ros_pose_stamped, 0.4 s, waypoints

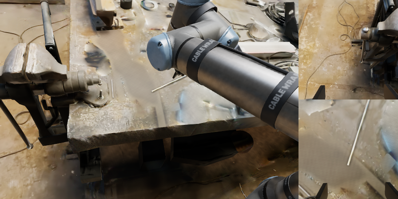R 552 -301 159, 12 0 -99, -82 -57 -10, 87. L 374 379 375, 48 1 -88, 2 -100 0, 88. Camera 75 -2 712, 52 -29 -80, -30 -94 15
right_pose: {position: {x: 0.5518, y: -0.3006, z: 0.1592}, orientation: {x: -0.884, y: 0.465, z: -0.052, w: 0.027}}
right_gripper: {position: 0.0869}
left_pose: {position: {x: 0.3740, y: 0.3790, z: 0.3750}, orientation: {x: -0.969, y: -0.011, z: -0.248, w: 0.005}}
left_gripper: {position: 0.0876}

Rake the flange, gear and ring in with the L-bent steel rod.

right_pose: {position: {x: 0.5800, y: -0.2890, z: 0.0570}, orientation: {x: -0.798, y: 0.602, z: 0.003, w: 0.002}}
right_gripper: {position: 0.0876}
